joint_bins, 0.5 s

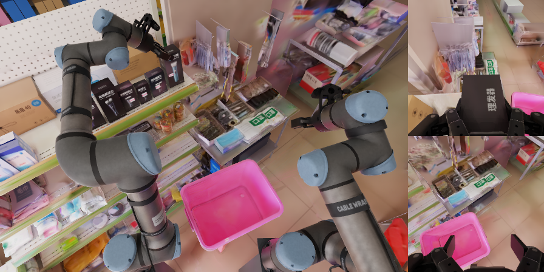R joints -72 -53 -111 -77 82 15, 374 -361 130, 49 1 -87, 1 -100 -1, 88. L joints -77 -110 -63 -79 48 62, 745 161 170, 39 -59 -71, -83 -56 0, 63. Camera -125 9 788, 57 0 -82, -1 -100 -1

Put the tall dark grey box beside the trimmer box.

128 128 128 128 128 128 255 148 118 178 73 123 150 64
